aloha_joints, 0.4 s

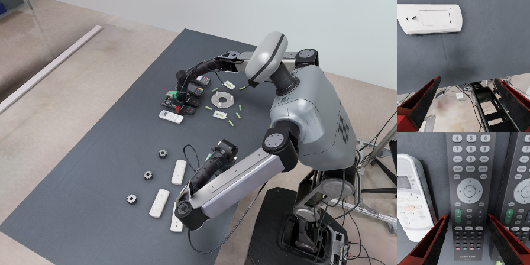R joints 23 166 -125 -18 -71 47, 580 -182 16, 11 0 -99, -3 -100 0, 59. L joints -11 129 -20 35 89 -101, 177 181 107, 2 -20 -98, -10 -98 20, 100. Camera 25 835 1167, 26 -59 -76, -91 -40 0
[-0.193, 2.257, -0.352, 0.612, 1.555, -1.763, 1.00, 0.397, 2.897, -2.185, -0.306, -1.244, 0.824, 0.59]

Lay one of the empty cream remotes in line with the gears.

[-0.200, 2.237, -0.367, 0.636, 1.543, -1.666, 0.66, 0.415, 2.879, -2.142, -0.299, -1.266, 0.842, 0.59]
